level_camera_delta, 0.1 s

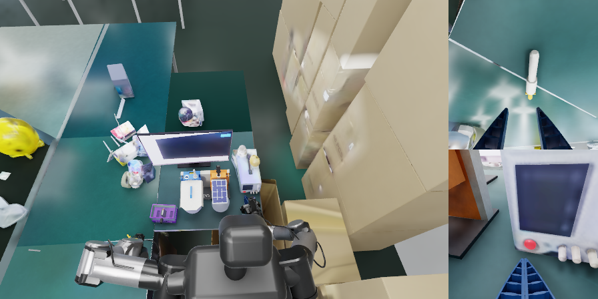R 131 1427 581, -30 34 89, 95 1 32, 0. L -513 1384 315, -33 87 38, -70 4 -71, 32. Camera 1450, 0 83 55, 100 0 0

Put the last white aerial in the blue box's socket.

R500500500500500500501 L494526490497502504501
